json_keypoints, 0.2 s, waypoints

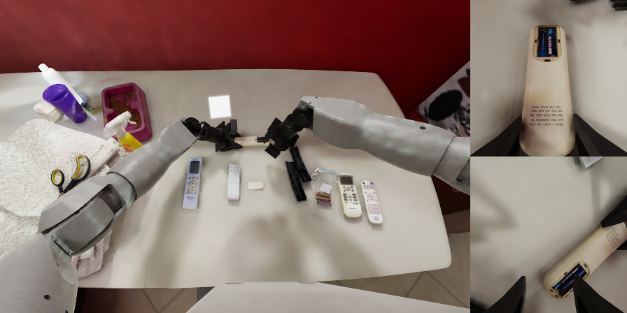R 563 -72 70, 0 36 -93, 54 79 30, 41. L 610 43 12, 7 -82 -57, -100 -5 -5, 44. Base. Head 0 64. Camera 161 58 811, 43 0 -90, 0 -100 0
{"right": {"points": [563.9, -114.8, 182.4, 546.8, -95.9, 61.2, 579.9, -47.6, 79.6]}, "left": {"points": [601.3, 141.3, 80.0, 577.8, 41.0, 10.6, 641.6, 44.2, 13.8]}, "base": [0.0, 0.0, 0.000], "head": [0.000, 1.126]}

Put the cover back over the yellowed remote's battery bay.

{"right": {"points": [549.6, -108.6, 182.9, 528.2, -87.3, 62.7, 568.7, -42.9, 79.5]}, "left": {"points": [601.3, 141.1, 80.1, 599.7, 42.0, 11.8, 619.7, 43.0, 12.8]}, "head": [0.000, 1.127]}
